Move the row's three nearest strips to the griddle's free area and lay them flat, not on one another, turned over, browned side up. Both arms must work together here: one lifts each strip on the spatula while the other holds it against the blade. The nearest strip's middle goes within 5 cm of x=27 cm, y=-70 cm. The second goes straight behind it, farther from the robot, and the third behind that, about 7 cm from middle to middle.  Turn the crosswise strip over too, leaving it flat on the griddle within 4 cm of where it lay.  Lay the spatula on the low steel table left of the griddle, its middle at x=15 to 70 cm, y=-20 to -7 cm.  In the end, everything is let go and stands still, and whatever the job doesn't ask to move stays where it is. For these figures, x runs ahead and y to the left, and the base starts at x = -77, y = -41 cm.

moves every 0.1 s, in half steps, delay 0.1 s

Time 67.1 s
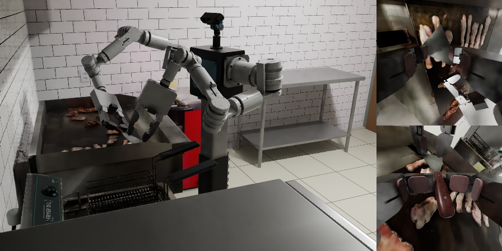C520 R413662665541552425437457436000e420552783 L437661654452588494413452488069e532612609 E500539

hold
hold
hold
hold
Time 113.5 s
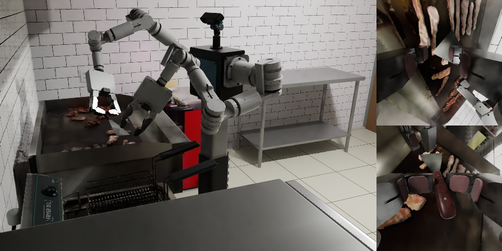C520 R395650678520573435427467440000e439534782 L426658664443582498418443496070e529617615 E500539

R495496412489486519500 L517530422501484496500e520538492
R499502438490486518500 L511534452502486494500
R504504466491488513500 L505532472501488496500
R501502484495494507500 L502516487499494497500
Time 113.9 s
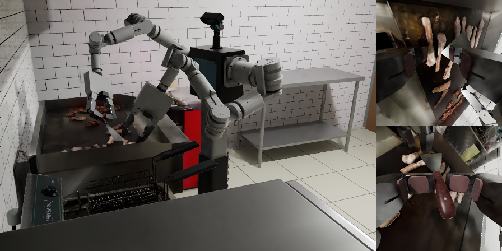C520 R394649662518570431439453436000e438540777 L429664650447584492417446486072e533622612 E500539

L502504497e497510508
Re495496507 Le498510506
Re495494507
hold
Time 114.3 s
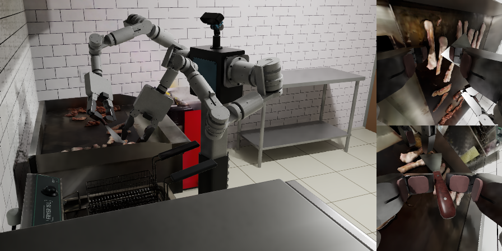C520 R395650661518570431441451435000e438540777 L430665648448585491417447485072e533623613 E500539

hold
hold
hold
hold
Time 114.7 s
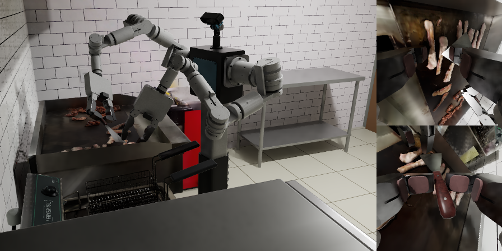C520 R395650661518570431441451435000e438540777 L430665649448585491417447485071e533623613 E500539

hold
hold
hold
hold
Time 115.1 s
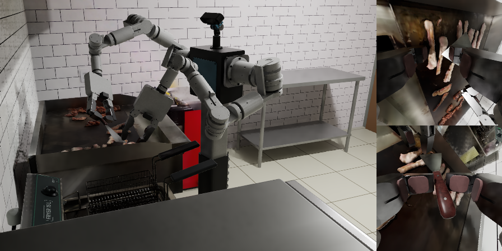C520 R395650661518570431441451435000e437540777 L430665649448585491417447485069e533623613 E500539

hold
hold
hold
hold
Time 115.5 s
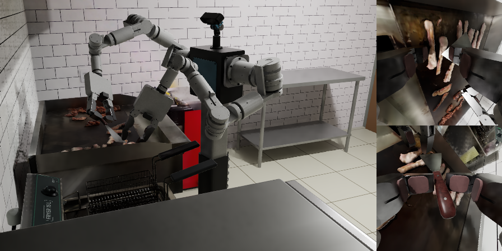C520 R395650661518570431441451435000e437540777 L430665649448585491417447485069e533623613 E500539

hold
hold
hold
hold
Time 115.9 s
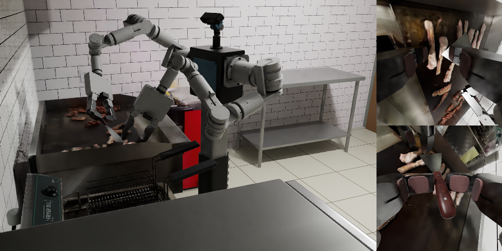C520 R395650661518570431441451435000e437540777 L430665649448585491417447485071e533623613 E500539

hold
hold
hold
hold
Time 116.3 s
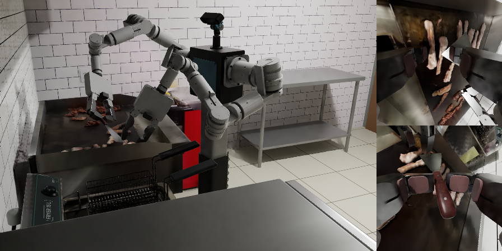C520 R395650661518570431441451435000e437540777 L430665649448585491417447485072e533623613 E500539

hold
hold
hold
hold
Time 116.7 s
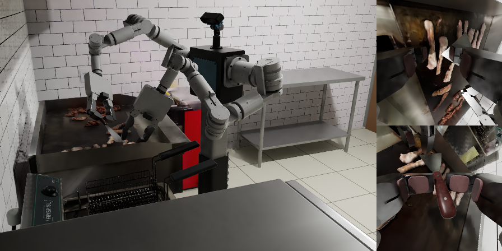C520 R395650661518570431441451435000e437540777 L430665649448585491417447485071e533623613 E500539

hold
hold
hold
hold
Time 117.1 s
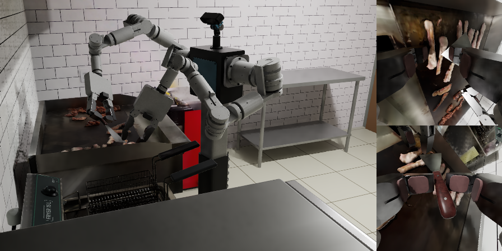C520 R395650661518570431441451435000e437540777 L430665649448585491417447485069e533623613 E500539

hold
hold
hold
hold
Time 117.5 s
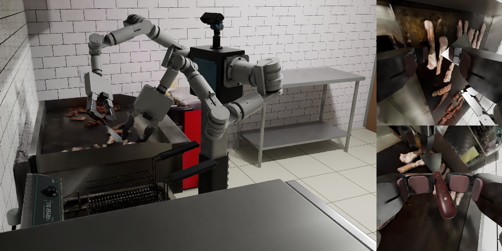C520 R395650661518570431441451435000e437540777 L430665649448585491417447485070e533623613 E500539

hold
hold
hold
hold
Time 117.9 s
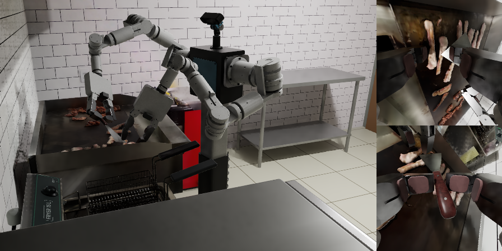C520 R395650661518570431441451435000e437540777 L430665649448585491417447485072e533623613 E500539

hold
hold
hold
hold
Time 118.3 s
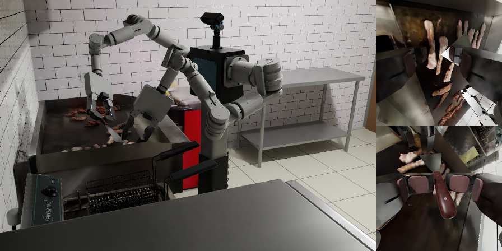C520 R395650661518570431441451435000e437540777 L430665649448585491417447485071e533623613 E500539

hold
hold
hold
hold
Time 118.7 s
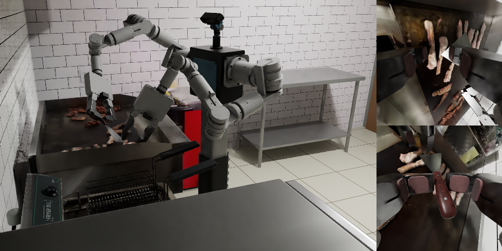C520 R395650661518570431441451435000e437540777 L430665649448585491417447485069e533623613 E500539

hold
hold
hold
hold
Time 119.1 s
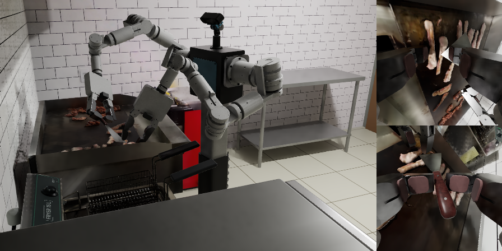C520 R395650661518570431441451435000e437540777 L430665649448585491417447485070e533623613 E500539

hold
hold
hold
hold
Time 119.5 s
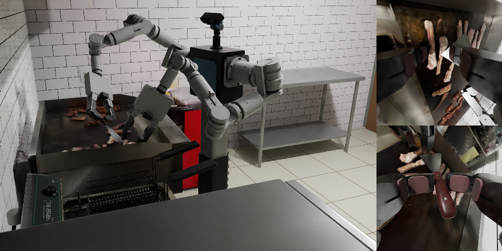C520 R395650661518570431441451435000e438540777 L430665649448585491417447485072e533623613 E500539

hold
R511502495491496516500 L498500503
R520504489484490530500 L497498505499500502500
R521510495490494518500 L496504502
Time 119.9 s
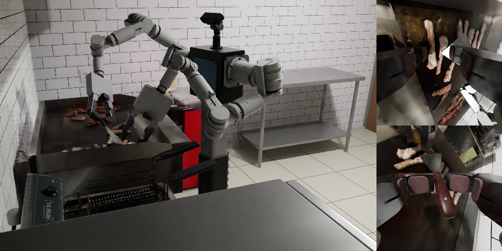C520 R395651660514568428447443436000e439538778 L429665649448585491417447485071e532624613 E500539

R510520500 L497510501e501524513
R504520501 L496512499e500526514
R503518502e483504508 L497510505
R504512501e484502509 L498506499
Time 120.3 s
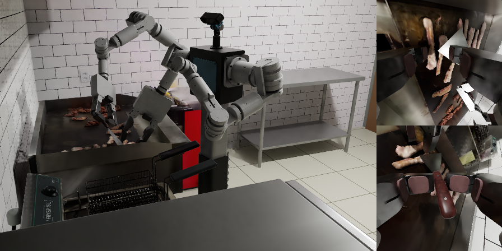C520 R397653659511567426451439437000e441535779 L429667649447584491417446485069e532626615 E500539

R507504497 L498504499
hold
Le500512507
Le500512507
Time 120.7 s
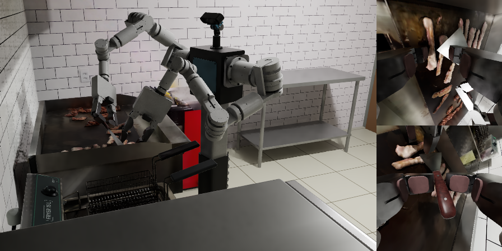C520 R397654659511566426451439438000e440535780 L428667649447584491417446485070e532627616 E500539

L501502503
hold
hold
hold
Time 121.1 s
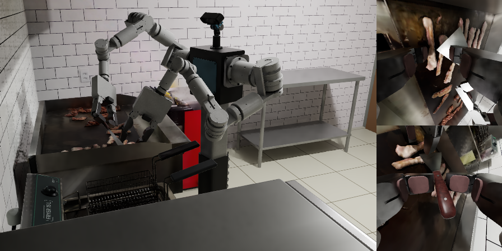C520 R397654659511566426451439438000e440535780 L428668649447584491417446485071e532628616 E500539

hold
hold
hold
hold
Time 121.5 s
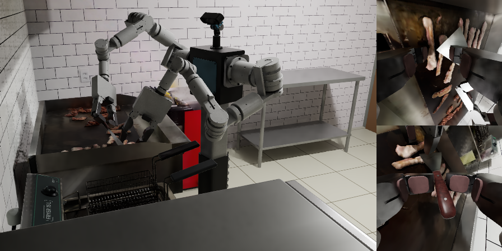C520 R397654659511566426451439438000e440535780 L428668649447584491417446485071e532628617 E500539

hold
hold
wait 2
R502502504
R505504506501500503500 L500500500
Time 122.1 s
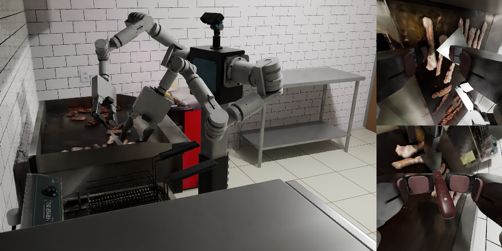C520 R397654659511566426451439438000e439536780 L428668649447584491417446485071e532628617 E500539

R501526513505510479500
R493546517507520454500
R491554523507522451500
R500550524506520456500
